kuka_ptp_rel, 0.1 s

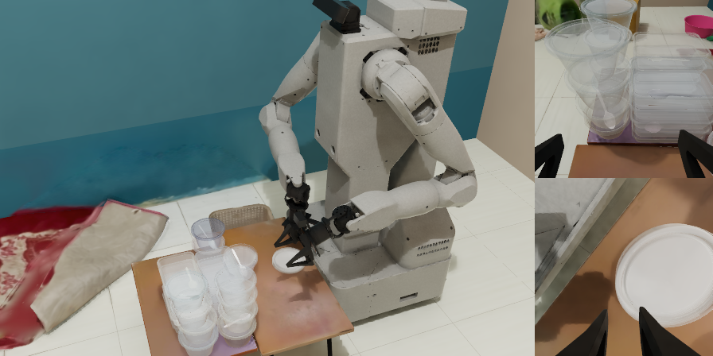R joints -27 -27 84 106 56 -39 81, 257 60 70, 0 1 -100, 76 65 1, 24. L joints -37 7 12 -128 10 24 4, 406 319 263, 93 3 -37, 2 -100 -1, 89. Camera 881 1503 1408, -28 -78 -56, -94 34 0

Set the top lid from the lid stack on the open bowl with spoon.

R: PTP_REL {A1 0.63, A2 0.10, A3 -0.01, A4 -0.55, A5 0.19, A6 0.17, A7 -0.52}
R: GRIP(24.8)
